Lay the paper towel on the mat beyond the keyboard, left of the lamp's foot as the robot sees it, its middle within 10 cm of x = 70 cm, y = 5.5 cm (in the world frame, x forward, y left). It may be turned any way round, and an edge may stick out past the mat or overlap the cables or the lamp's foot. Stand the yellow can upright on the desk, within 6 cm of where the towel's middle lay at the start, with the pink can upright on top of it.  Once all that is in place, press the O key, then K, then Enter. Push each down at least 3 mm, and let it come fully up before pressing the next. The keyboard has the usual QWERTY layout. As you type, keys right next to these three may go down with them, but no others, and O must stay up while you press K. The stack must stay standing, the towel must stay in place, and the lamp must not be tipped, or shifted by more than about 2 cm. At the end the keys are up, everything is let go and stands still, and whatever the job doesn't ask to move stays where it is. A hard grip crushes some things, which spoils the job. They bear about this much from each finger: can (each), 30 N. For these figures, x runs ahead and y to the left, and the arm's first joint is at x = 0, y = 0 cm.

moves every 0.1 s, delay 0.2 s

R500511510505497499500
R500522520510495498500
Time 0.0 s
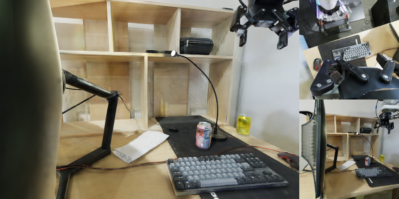C509 R572482336484595473402489517088e600408237

R500540535518491497500
R500554543524487496500
R500563547527485495500
R501566548529484494500
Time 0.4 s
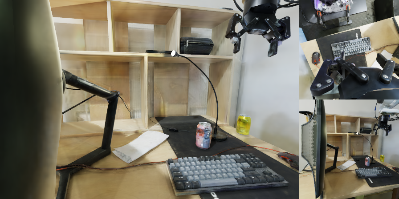C509 R572487344486598483401488511088e600408238

R501565548529484494500
R501563547529483494500
R501554541526485495500
R501546535522487495500
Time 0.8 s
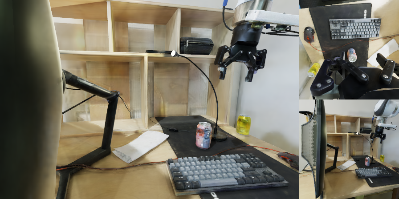C509 R572506360492599510400492495088e599408240

R501528521514491497500
R500513511508494498500
R500502504505496499500
R500497502504497499500
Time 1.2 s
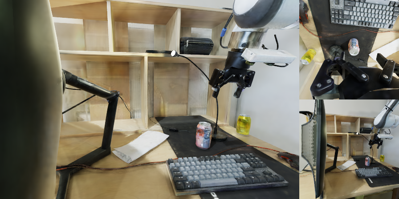C509 R572520370494596529401498484088e598409247

R500497500503497499500
R501498499503497499500
R501499498
R501499497
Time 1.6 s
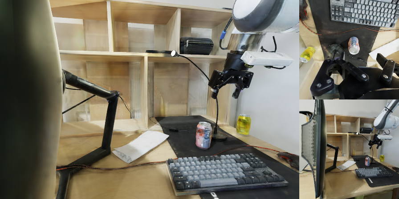C509 R571521371493595531402499482088e597409248

R501498497
R501498497
R501498498
hold
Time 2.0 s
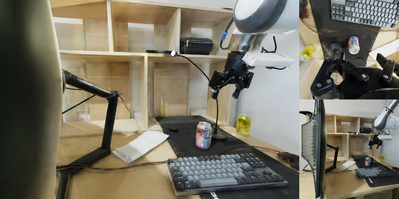C509 R572521371493594532402500480088e597409247

hold
hold
hold
hold
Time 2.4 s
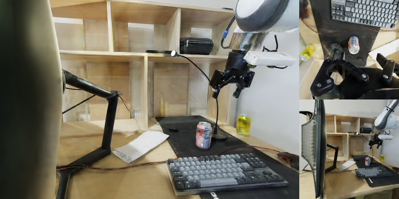C509 R572520371493594532402500480088e597409247

R498513511499501500500
R497526521498501500500
R494546537497500499500
R492562551495500499500
R490567560495500499500
R490568565495501499500
R491559561496501499500
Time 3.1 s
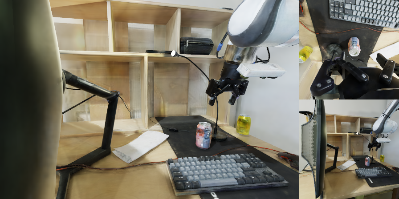C509 R570530376494595530402500479088e596411257

R493550555496501499500
R496532541
R499519529
R501509518
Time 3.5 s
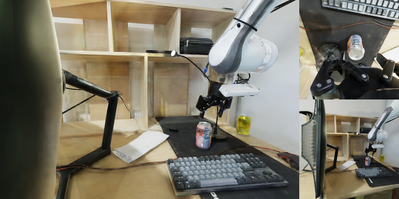C509 R568546389494596526402500479088e592420276

R502504511
R502503508
R502504506
R502505505
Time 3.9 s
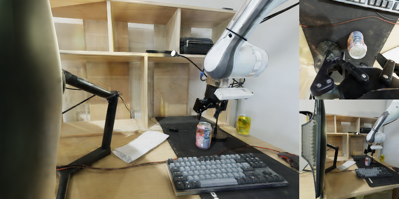C509 R567549394494596527402500479088e591423281

R502505503
R501503502
hold
hold
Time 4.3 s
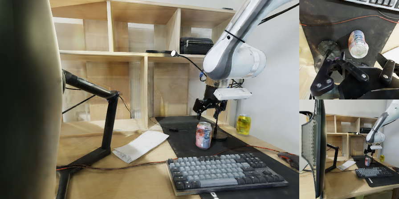C509 R567550395495596526402500479088e591424283

R500499498
R500499498
R500499498
R500499498
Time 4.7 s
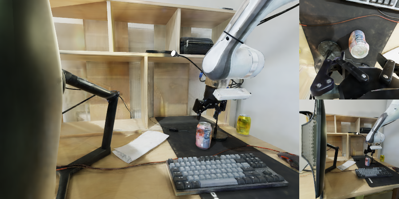C509 R568550395495597525402500480088e591424284

R500499498
R500499498
R500499498
R500499498
R499507501
R498515503
R497524506
R497530509
R496529512
R495525515
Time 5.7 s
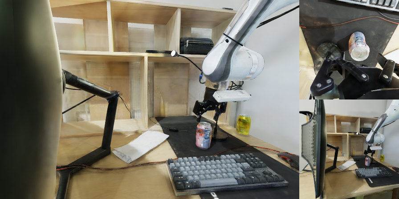C509 R568553395496597523402500480088e591425285

R496517515503500501500
R496510513503500501500
R496505512504500501495
R497502511504500501495
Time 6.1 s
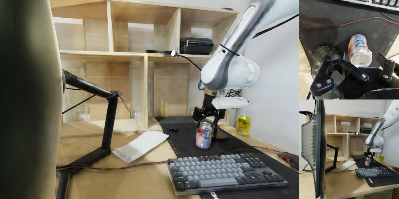C509 R568559395496597522402500480088e590429289

R497502510503500501488
R497503509503500501493
R497503507502500501488
R498504505502500501494
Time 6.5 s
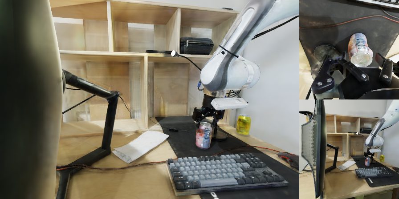C509 R567560397495597524402500480080e590429289

R498503503501500500489
R499501501500500500493
R499500500500500500495
hold
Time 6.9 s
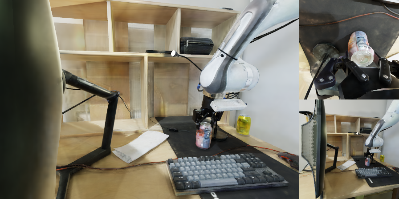C509 R567561398495597526402500480067e590430290

R500488499
R500477499
R500461498
R501448495
R502456491
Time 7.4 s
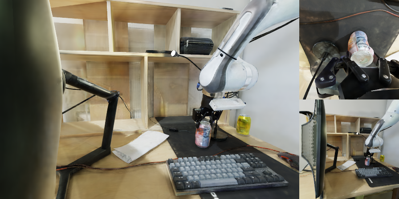C509 R566559400495596527402500480065e590430290

R502469489
R502485487497500500500
R502495487496500500500
R502499487496500500500
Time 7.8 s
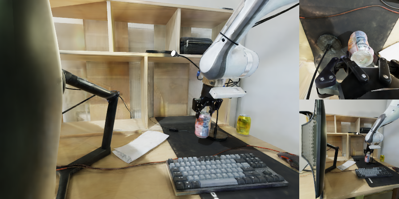C509 R566548401495596528402500480065e591426286

R502498487497500500500
R501497489
R501496491
R500496493
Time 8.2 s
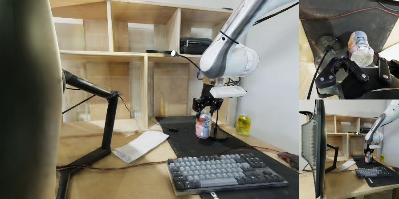C509 R566548400495596526402500480065e591425285

R500497496
R500498498
hold
hold
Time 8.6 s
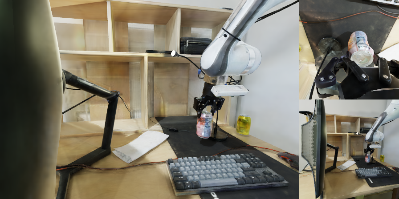C509 R567547398495597526402500481065e591424283

R499501501
R499501502
R500501502
R500501502
R500501502
R500501502
R500501502
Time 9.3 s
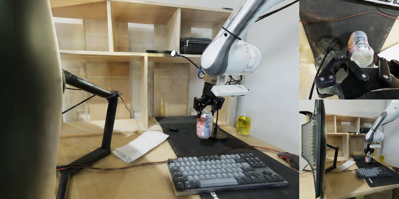C509 R567546398495597525402500480065e591424283

R488500493500497500500
R476499484500495500500
R458497469500491500500
R445494458500488500500
R438491450501486500500
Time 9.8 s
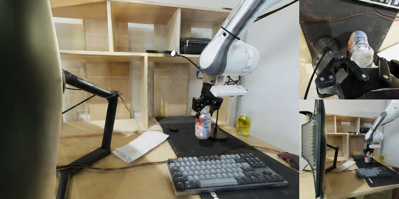C509 R563547396494597525403500477065e590424282

R437489447502485499500
R439489447503486499500
R441490448503487499500
R442492449503488499500
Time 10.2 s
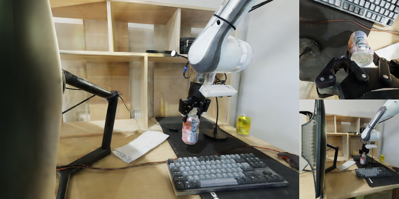C509 R542546382490597521407498463065e587421277

R442494450503489500500
R441498451503487500500
R441501452503486500500
R446512457504486500500
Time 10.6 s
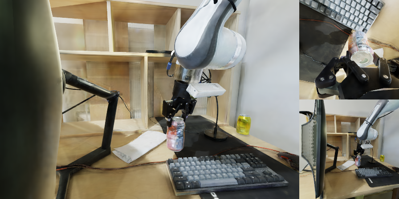C509 R523545365486597519414498449065e583418270

R450521462504487500500
R463530473503492501500
R471537483502497501500
R482534494
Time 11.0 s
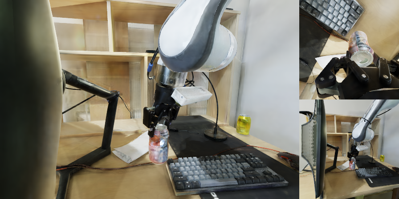C509 R506548350484597518424499435065e579418268

R488529501502502501500
R493521506503502501500
R495516509503502501500
R495512509503502501500
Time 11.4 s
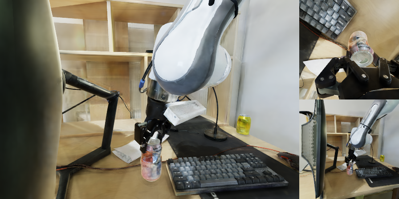C509 R501557345483597516427499432064e575421272

R494509509503503501500
R494507508503503501500
R493507508503503502500
R493505508502502502500
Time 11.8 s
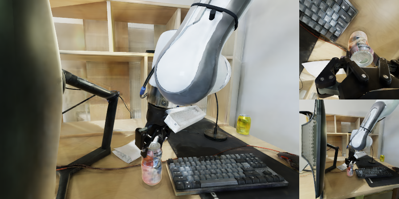C509 R502560345484597517427499432064e574422274

R494504508502502501500
R494503508502502501500
R494503508502502501500
R494503508502502501500
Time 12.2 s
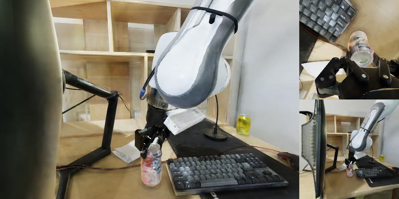C509 R501561345483597517426499432064e574423274

R495503507
R496503505
R497502503
hold
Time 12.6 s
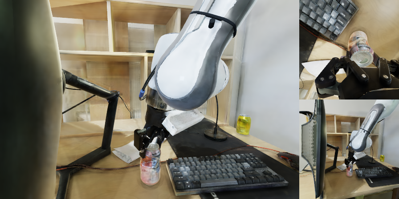C509 R501561347483597519426500433064e573423275

hold
hold
hold
hold
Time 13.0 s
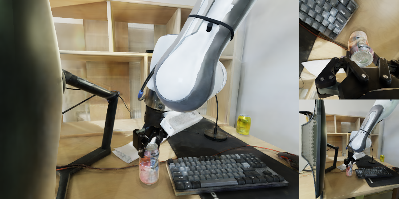C509 R500561348483597519425500434064e572424275

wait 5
R501500499500500500524
R501500499500500500524
R501499499500500500522
R501498499500500500513
R503483497
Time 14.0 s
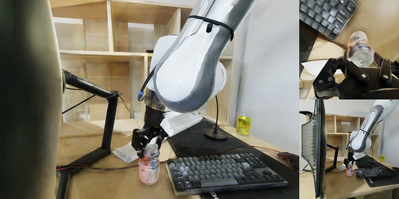C509 R500562347483597519425500434080e572424275

R506468494
R506459498500504500500
R509455499499509500500
R508464506497519499462
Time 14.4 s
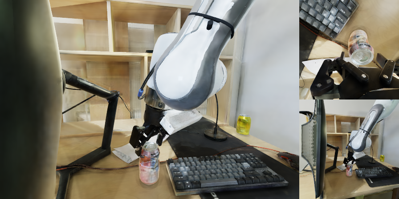C509 R499559348482596520425500434088e573423274

R506475513495528499462
R502490523494534499465
R498500531494537499474
R495511535494538498483
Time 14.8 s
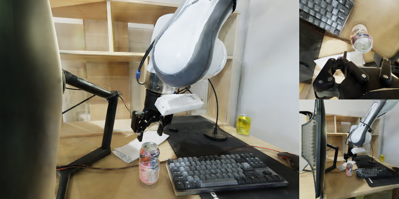C509 R501550352485596522414498450072e575420270

R492519537494538498493
R491526537495538498500
R490529536495538498500
R491531533495538498500
